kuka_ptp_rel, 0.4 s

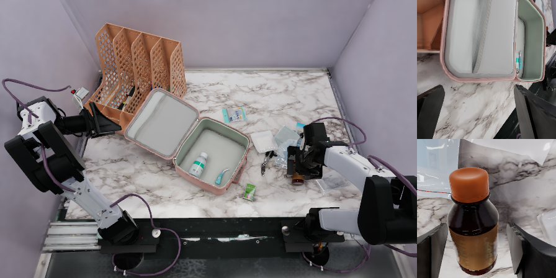R joints 1 76 34 -33 2 8, 204 -296 23, 24 -3 -97, -14 -99 0, 64. L joints 36 110 84 -74 66 43, 326 367 165, 46 -78 -42, -28 -58 77, 79. Camera -114 44 854, 49 -1 -87, -1 -100 0

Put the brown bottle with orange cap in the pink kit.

R: PTP_REL {A1 0.03, A2 -0.25, A3 0.00, A4 0.18, A5 0.04, A6 0.05}
R: GRIP(24.0)
